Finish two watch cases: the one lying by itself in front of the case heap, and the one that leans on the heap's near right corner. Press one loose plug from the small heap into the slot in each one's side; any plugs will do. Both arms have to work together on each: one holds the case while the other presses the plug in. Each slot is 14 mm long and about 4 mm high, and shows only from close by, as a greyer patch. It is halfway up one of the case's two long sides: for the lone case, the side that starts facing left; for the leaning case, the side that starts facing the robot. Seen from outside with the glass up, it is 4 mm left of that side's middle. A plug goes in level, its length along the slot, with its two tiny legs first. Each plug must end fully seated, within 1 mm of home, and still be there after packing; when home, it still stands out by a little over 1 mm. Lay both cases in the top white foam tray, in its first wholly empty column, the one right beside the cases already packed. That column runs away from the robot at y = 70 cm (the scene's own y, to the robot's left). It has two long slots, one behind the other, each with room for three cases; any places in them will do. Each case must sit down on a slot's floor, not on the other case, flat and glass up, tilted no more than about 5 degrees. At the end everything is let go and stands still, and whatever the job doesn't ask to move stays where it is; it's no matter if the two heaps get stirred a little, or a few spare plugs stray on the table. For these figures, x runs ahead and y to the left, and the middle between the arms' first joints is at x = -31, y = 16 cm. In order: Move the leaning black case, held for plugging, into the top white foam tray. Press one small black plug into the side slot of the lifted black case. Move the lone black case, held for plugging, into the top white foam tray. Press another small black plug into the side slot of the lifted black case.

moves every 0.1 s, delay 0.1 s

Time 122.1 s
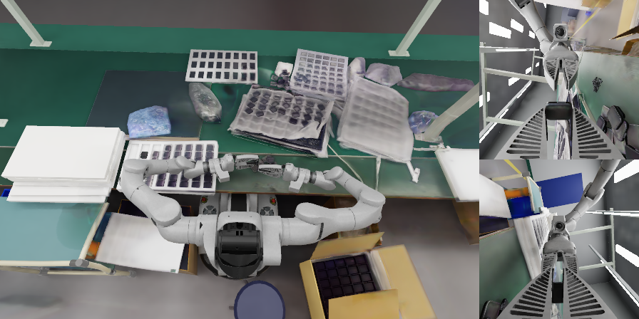C562 R525792390402503520501401517015e622740314 L524793402599502517501598483042e397723360

hold
hold
R504499499500500500520 L490500499500499505500
R508499499500500500520 L481502499500498511500
R511499499500500500512 L480498501500498515500
R511499500 L482496503499497517500
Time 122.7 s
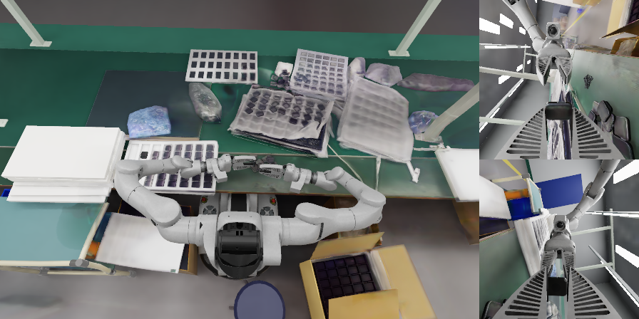C562 R527792389402503520501401517033e622740313 L519796402597514518490598482042e392718356

R511499500 L485495504500497519500
R511498500 L487495504500497519500
R511498500 L488494504500496519500
R511498500 L487494502500496519500
R511498500e500504494 L487494502500496519500
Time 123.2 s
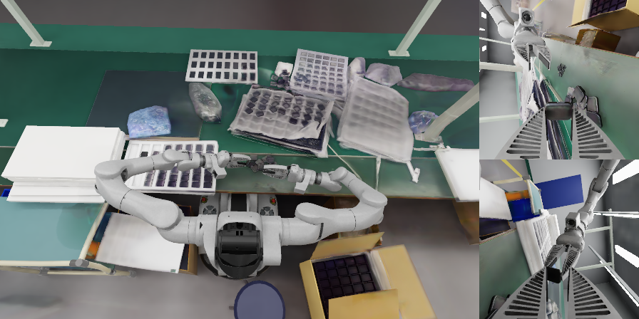C562 R532791388402502519501401517034e622739312 L511798403585547523458588478042e383704346

R511498500e500504494 L487495502501496519500
R512507492 L487495501501497519500
R511503496 L487495499500497519500e508472504
R511499500 L488494499501496519500e513470509
R511501498 L487493500502496519500
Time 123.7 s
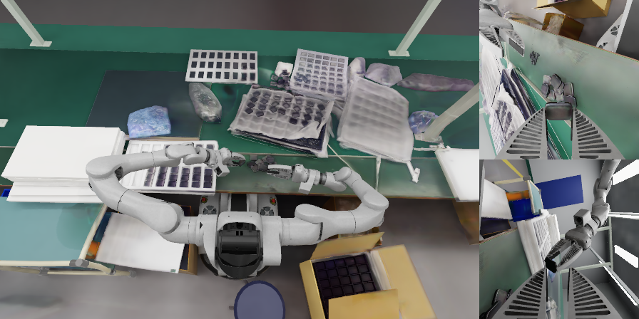C562 R537789388402502520501401516034e622741310 L502798403562573528432568472042e383693344

R511506494 L486495498502497519500
R510509490497500500500 L486496498502497520500
R510510490496500501500 L485497497502496520500
R510509490496500501500 L484497495502496520500
R508511489496500501500 L485498495502497518500
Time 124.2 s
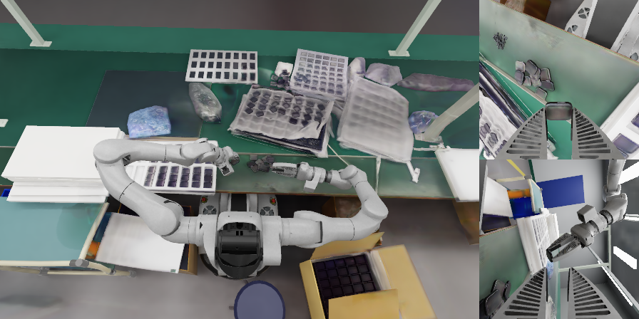C562 R542787388402503520500401514034e620747308 L493797403530589535416542467042e394680352

R506509491497500501500 L488498496502498515500
R504506493497500501500 L491498496502498512500
R501505495 L496499496502499507500
R502502498 L497499496501499506500
R503501499 L495499497501499506500
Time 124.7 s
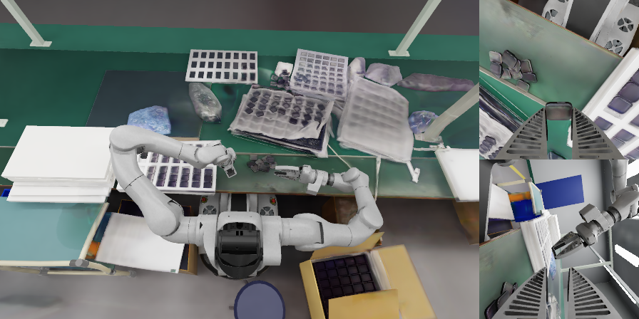C562 R545789385402503520500401517034e616756305 L487796402510592539411525463042e408672358

R503501499 L496499499501499506500
R503501499 L495499499501499506500
R504500500 L496499499501499505500
R504500500 L496499499501499505500e521488502
R503499500 L496499499501499505500e522486501
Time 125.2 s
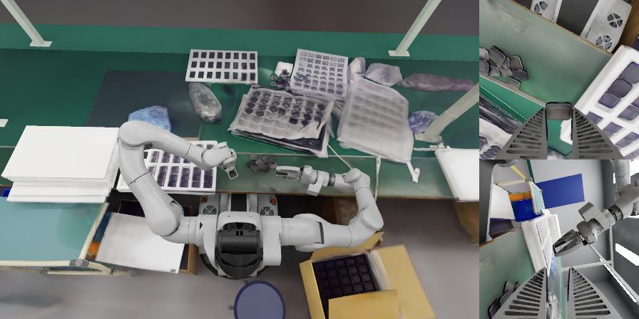C562 R546789385402504520500402517034e616756304 L484796401500592540410517461042e416670361

R502499501 L499497501502500503500
R501499501 L501498501
R501498501
R501499501
hold
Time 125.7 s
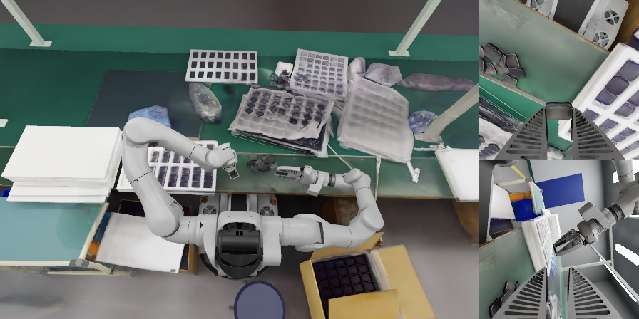C562 R547789385402504521500402518034e616756304 L483796402496591541410515460042e420667361

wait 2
R500500500500500500500 L491501505500498501500e498500499
L465502519500490503500e490500496
L430503535500480505500e479501492
L397503542501472506500e469502487
L371503536500466507500e462504482
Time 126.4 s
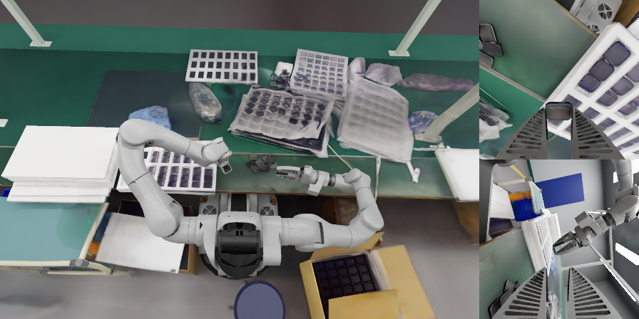C562 R547789385402504521500402518034e616756304 L463798410483591539418509444042e415667359

L355504521499462507500e458507478
L349507500498461506500e457510475
L356510477497462506500e458513473
L374512460496465505500e463515473
L397515452496471503500e469515476
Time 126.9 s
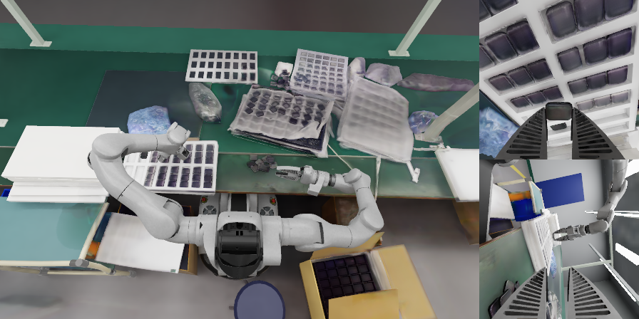C562 R547789385402504521500402518034e616756304 L391804409453588511469496405042e397672349

L426512457496478502500e477513480
L459506473498487501500e486509487
L483503490499495500500e494504494
L495500500
L499499502
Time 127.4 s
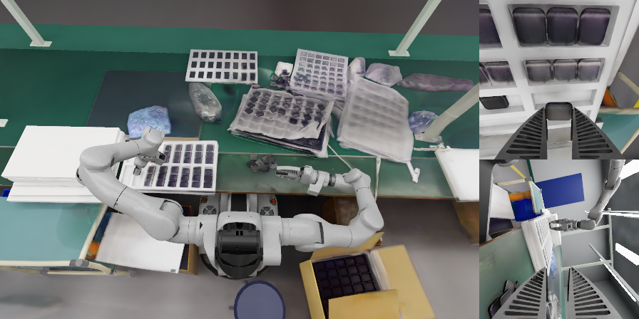C562 R547789385402504521500402518034e616756304 L364809394450587494495490401042e387677342

hold
hold
L499504500504500497500
L499509500507500493500
L502510502508500491500
L503509506508500491500
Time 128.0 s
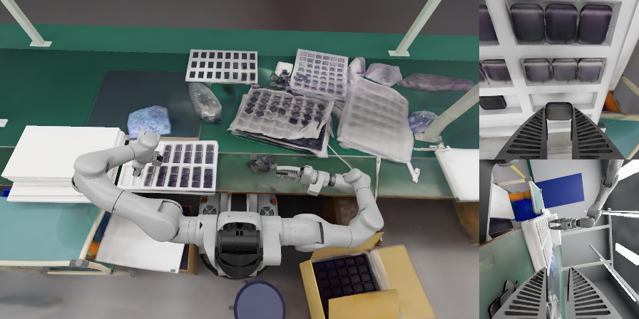C562 R547789385402504521500402518034e616756304 L363812393455589498495495400042e383678336

L502507505506500495500
L502507502502500498500e494508493
L502505500
L500505500
L500505500
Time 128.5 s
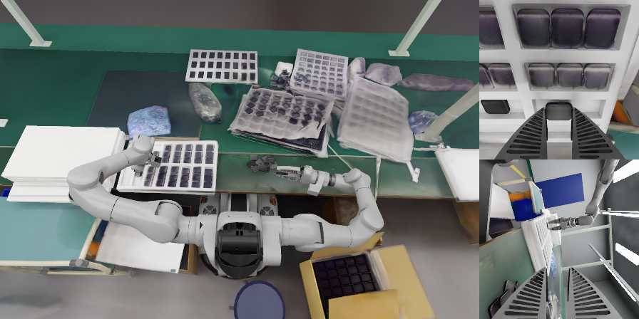C562 R547789385402504521500402518034e616756304 L364815394461592503494501400042e378683329

L499505499
L499505499
L499506499
L500506499e503498505
L500504499e503497504
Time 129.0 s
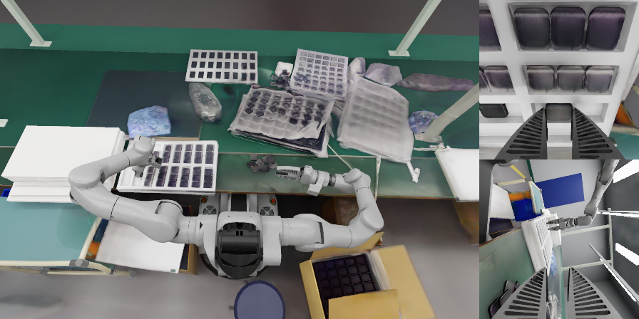C562 R547789385402504521500402518034e616756304 L364817394461592503494501400042e378684330

L498501499
L498501499
hold
hold
hold
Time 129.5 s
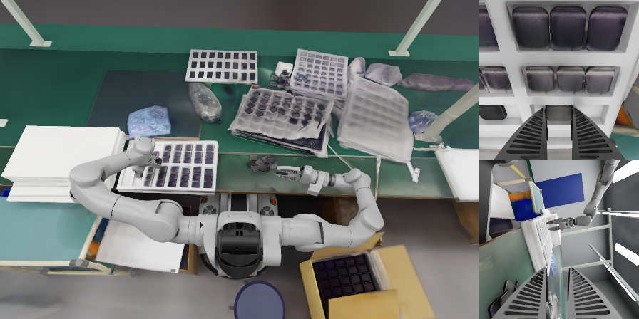C562 R547789385402504521500402518034e616756304 L364818394461592503494501400042e379683331

hold
L500500500501499500514
L500500500501499500510
L501500499500500499505
hold
hold
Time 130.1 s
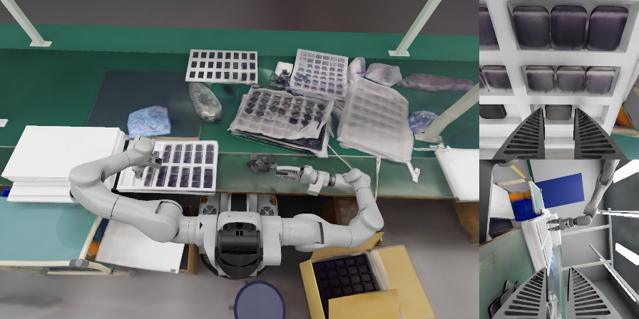C562 R547789385402504521500402518034e616756304 L364818394461592503495501400051e379683331

hold
L500493499
L500486500
L501482503
L501482503
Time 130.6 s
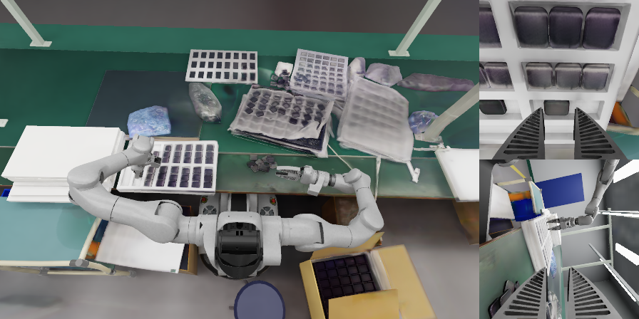C562 R547789385402504521500402518034e616756304 L363815393461592502496501400051e378683329

L502483502
L502482503
L502482503
L502482503
L502490503
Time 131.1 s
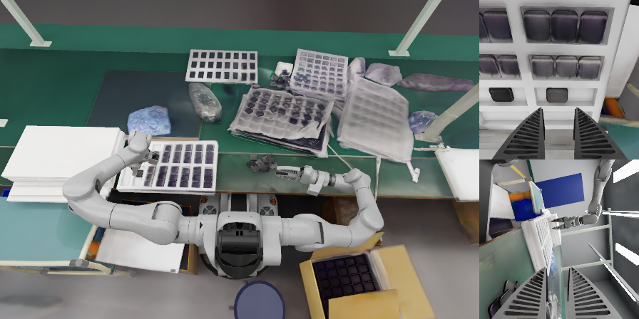C562 R547789385402504521500402518034e616756304 L363806393461592502496501400051e375686322

L501496502
hold
hold
hold
hold
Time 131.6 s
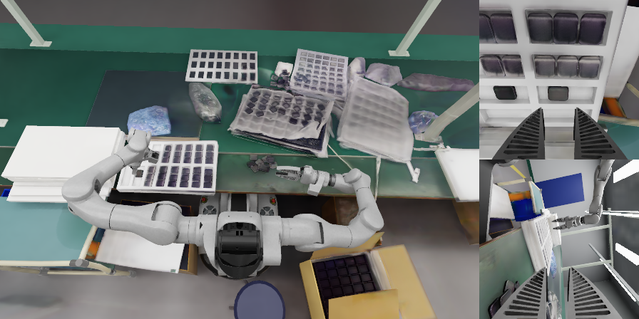C562 R547789385402504521500402518034e616756304 L364805394462592503496501400051e374686321

hold
hold
hold
hold
hold
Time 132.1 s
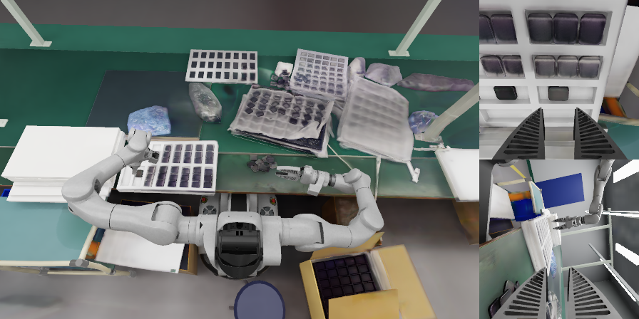C562 R547789385402504521500402518034e616756304 L364804394461592503496501400051e374686321

hold
hold
hold
hold
hold
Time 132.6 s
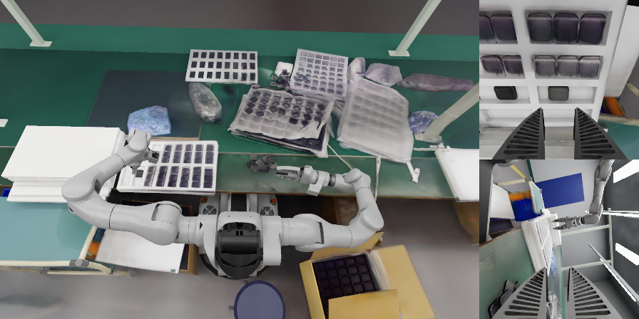C562 R547789385402504521500402518034e616756304 L364804394461592503495501400051e374686321

done
